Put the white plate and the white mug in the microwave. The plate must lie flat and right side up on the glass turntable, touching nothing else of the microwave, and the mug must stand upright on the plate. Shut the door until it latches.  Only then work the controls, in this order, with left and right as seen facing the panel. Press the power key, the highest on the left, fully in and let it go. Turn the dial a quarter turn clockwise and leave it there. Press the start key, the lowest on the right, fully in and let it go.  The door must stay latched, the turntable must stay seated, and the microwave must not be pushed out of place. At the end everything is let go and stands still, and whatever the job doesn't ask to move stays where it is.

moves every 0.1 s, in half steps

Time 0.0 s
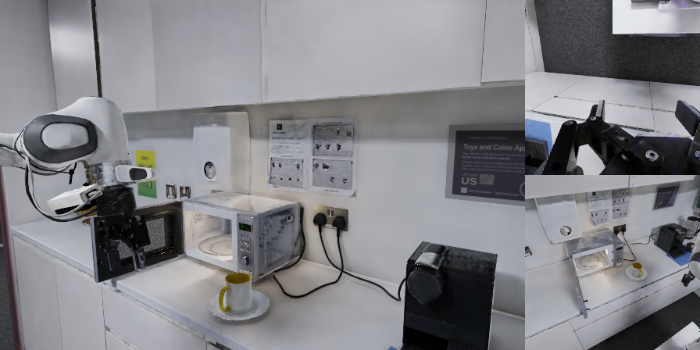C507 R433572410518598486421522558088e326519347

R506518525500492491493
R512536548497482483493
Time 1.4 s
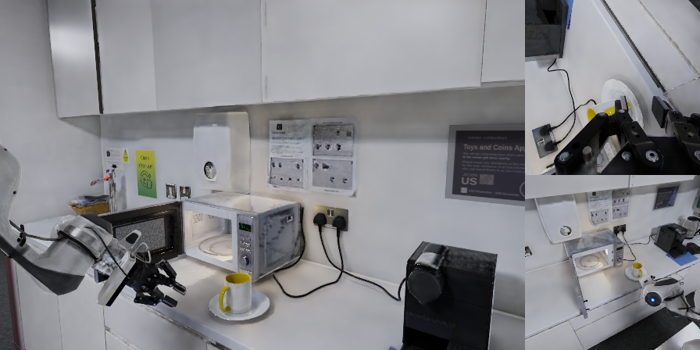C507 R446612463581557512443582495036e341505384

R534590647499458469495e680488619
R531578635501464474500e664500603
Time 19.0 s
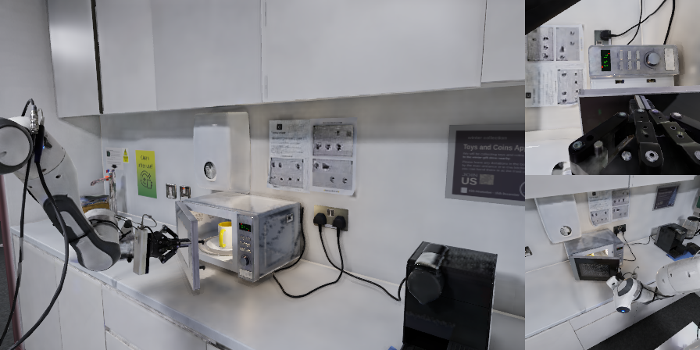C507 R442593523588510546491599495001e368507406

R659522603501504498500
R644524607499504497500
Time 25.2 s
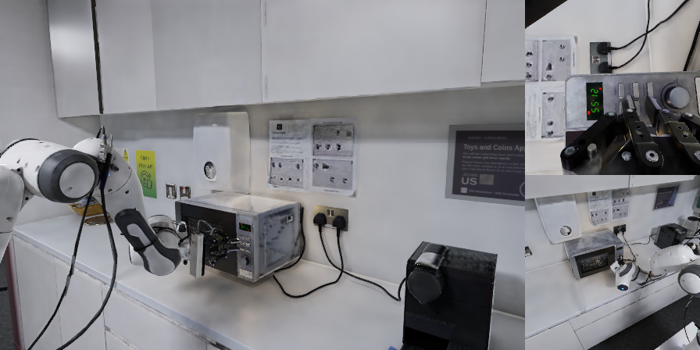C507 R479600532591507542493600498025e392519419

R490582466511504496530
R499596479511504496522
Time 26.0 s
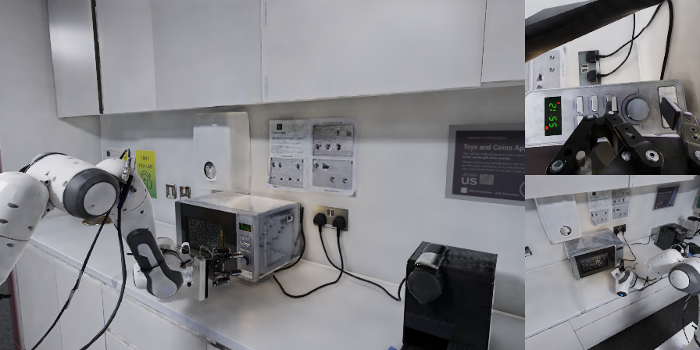C507 R483615532592503539494600505058e399528426

R516506527
R508510520
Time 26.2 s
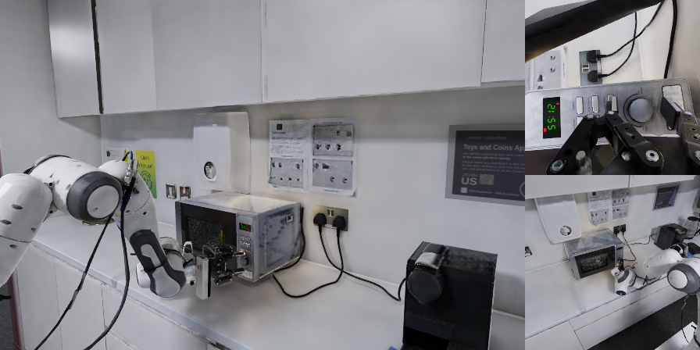C507 R484615534592503539495600506058e400529427

R500510513496498500463
R497510510496498500463
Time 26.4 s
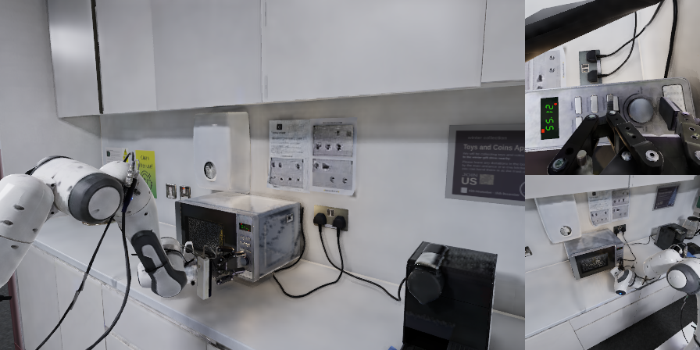C507 R485615535592503538495600507050e401530427

R495506506496498500466
R496504505496498500475
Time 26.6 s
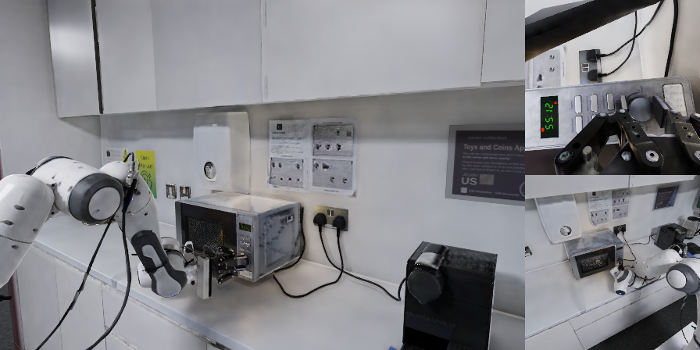C507 R485615535592502538495600506036e401530427

R496504503506498512484
R496498503516498521491
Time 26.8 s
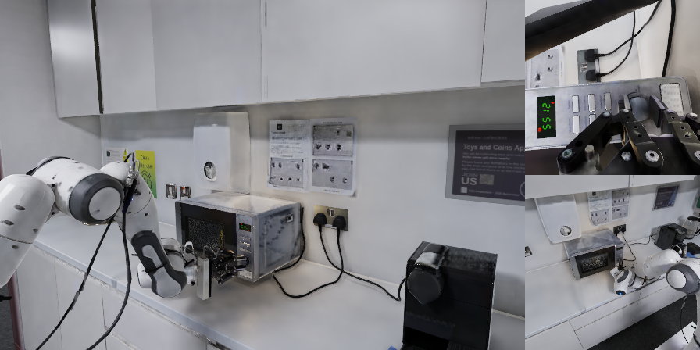C507 R485616535592504539493600507029e401530427

R496500503535498539491
R496500503547498554491
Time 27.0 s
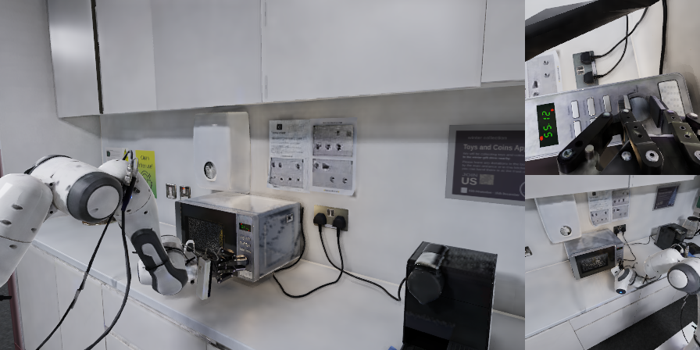C507 R485616535591509540484598514029e401529425

R496500503557500562490
R496498503561502567490
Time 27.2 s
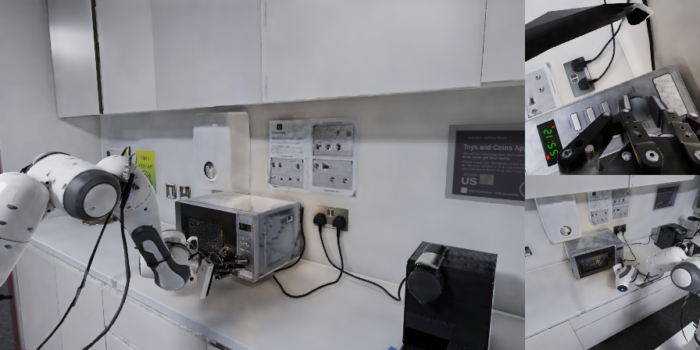C507 R484616535589518542469591527029e401527423

R496498503563504568490
R496498503563506568490
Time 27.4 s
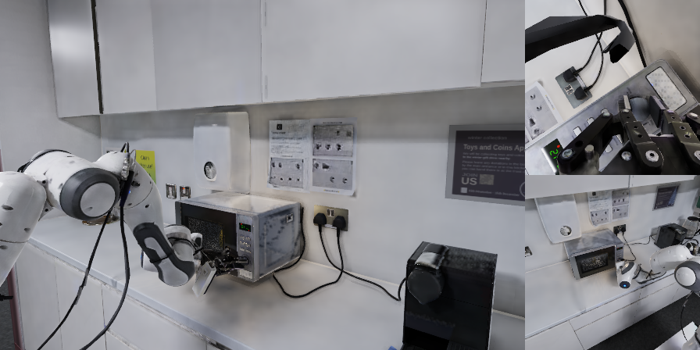C507 R484617535585526545455580539029e402526420

R496496503563506568490
R496496503563508568490e515494469
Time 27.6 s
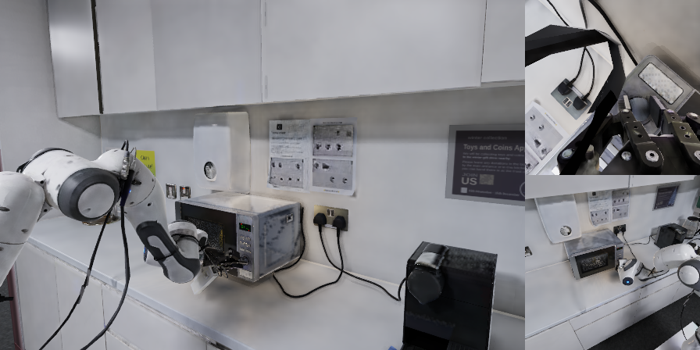C507 R484617535580534549442564551029e404525417

R496494503563508568490e519498469
R496494503563510568490
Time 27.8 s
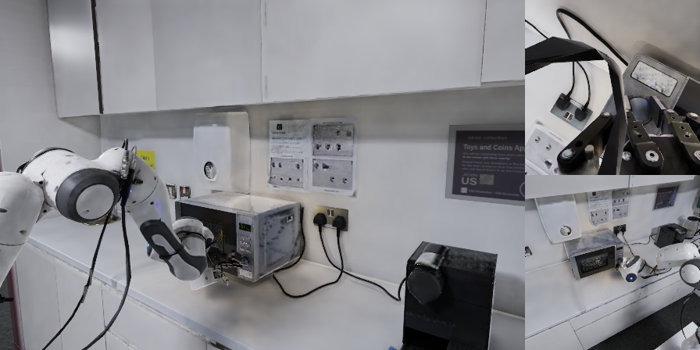C507 R484617536575540553434545560030e405525415

R497492501560510564490
R499492502558510563490
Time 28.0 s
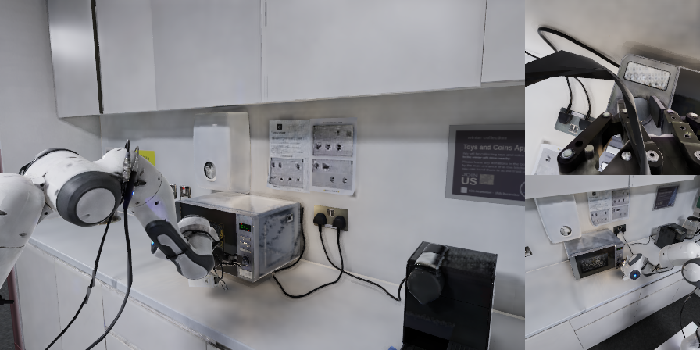C507 R483617536569543558429525566030e408526412

R499490502550508553490
R500490500541508544490
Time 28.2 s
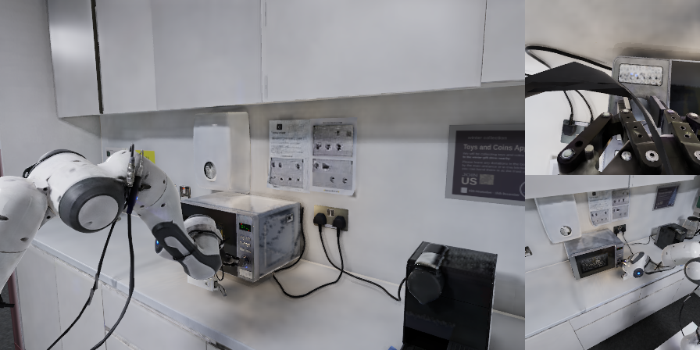C507 R483617536564545562428507569030e411527410

R502490501528506529490
R503490499518506518490
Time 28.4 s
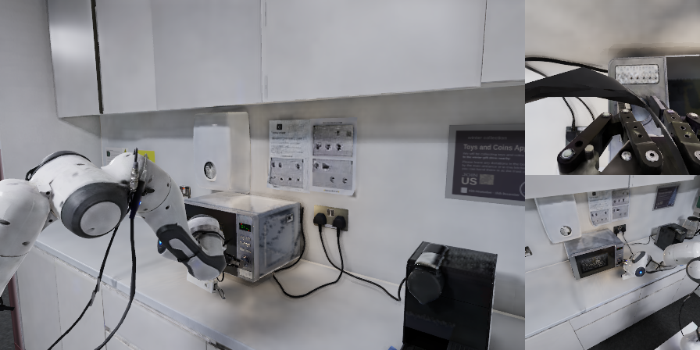C507 R483617536561546565428498569030e413529408

R503490499511504510490
R503490499508504506490
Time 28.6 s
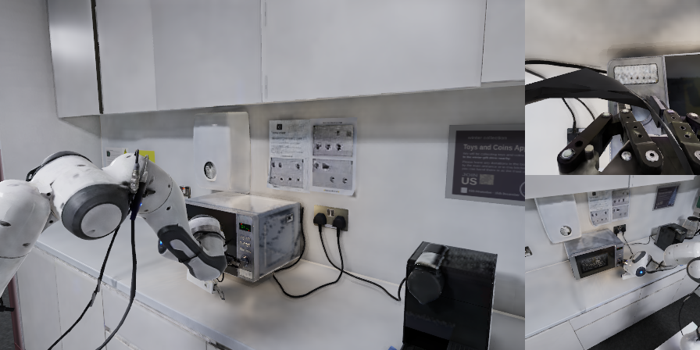C507 R483617536560546565428496569030e413529408

R503490499506504505490
R503490499506504505490
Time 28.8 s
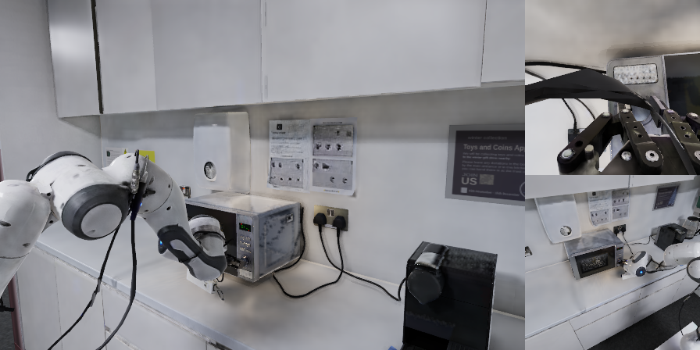C507 R483617536560546565429495570030e413529408

R503490499505502503490
R505490498
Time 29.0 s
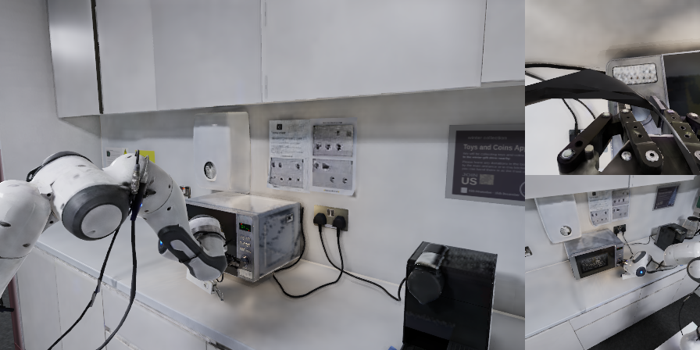C507 R483617536560546565429493570030e414529408

R505490498
R505490498
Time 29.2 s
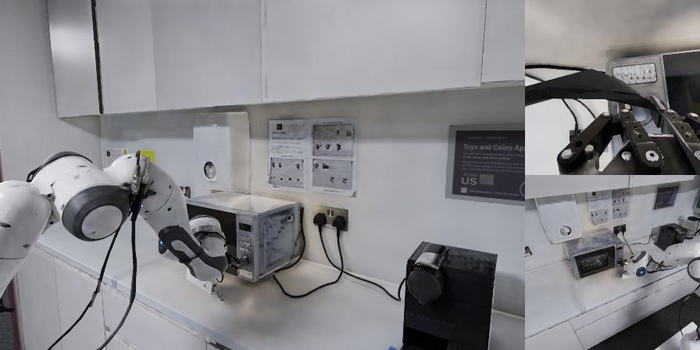C507 R483617536560546566429492570030e414529408

R505490498
R505490498
R505490498
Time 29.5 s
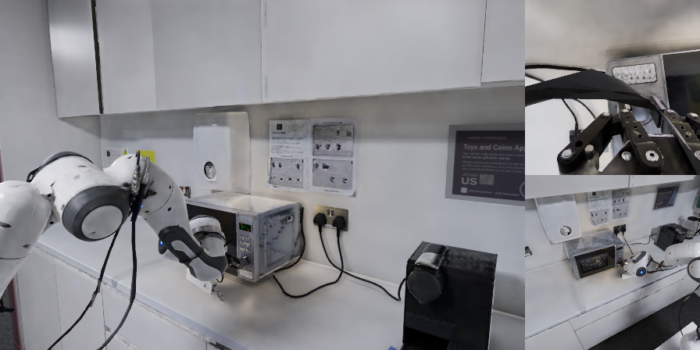C507 R483617536560546566429492570030e414529408

R504490497499500497525
R504490497499500497525
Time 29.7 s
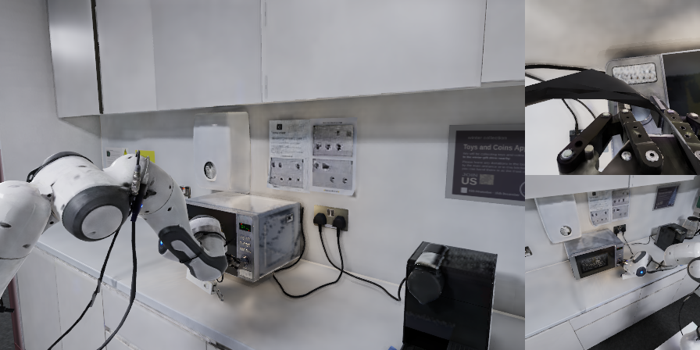C507 R484616536560545566429492570034e414529407

R502490496499500497524
R489508495497500501515
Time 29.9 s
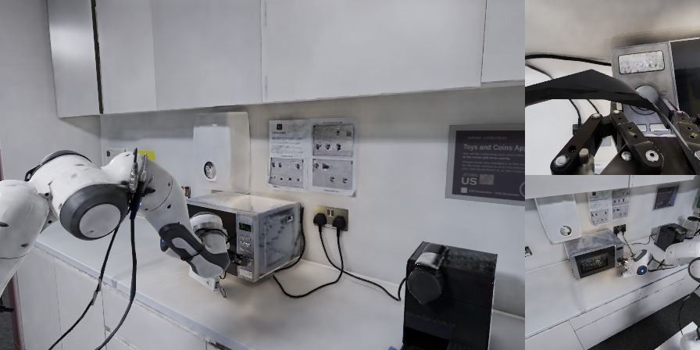C507 R486613536562544566430492571051e413528407

R465518481497498501507
R446526465
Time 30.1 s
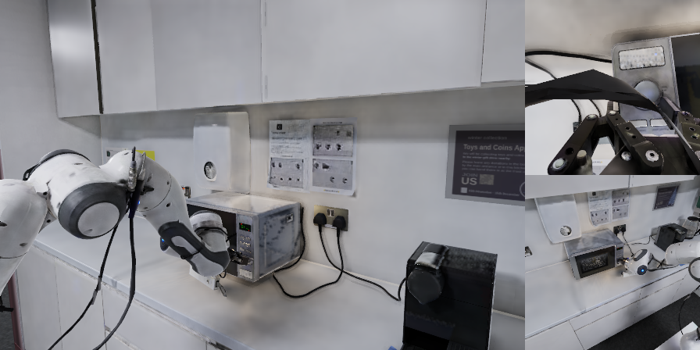C507 R485612535561543566430492571054e413527406

R443514457489494499493
R448498455483494494493
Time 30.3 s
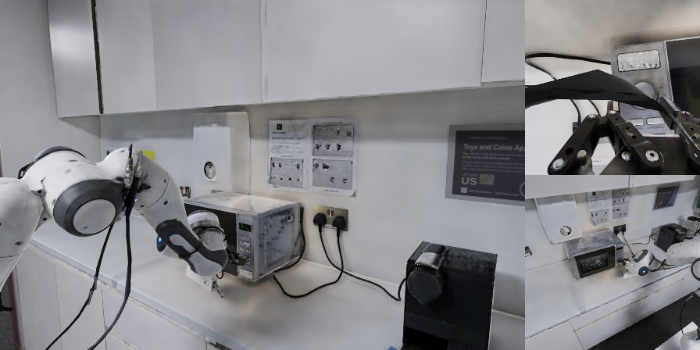C507 R483612533561543566429493570052e411526405

R471484459483494494460
R489476462482494496460e471470482
